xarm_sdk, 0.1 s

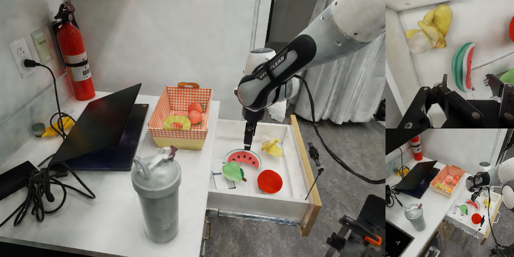R 591 -183 -64, -3 0 -100, -40 92 1, 76. Camera 246 522 551, 53 -61 -59, -75 -67 1
arm.set_servo_cartesian([591.3, -183.3, -63.9, 179.3, -1.5, -156.4])
arm.set_gripper_position(737)

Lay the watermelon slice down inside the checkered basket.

arm.set_servo_cartesian([600.3, -184.4, -121.1, 180.2, -0.5, -157.9])
arm.set_gripper_position(736)
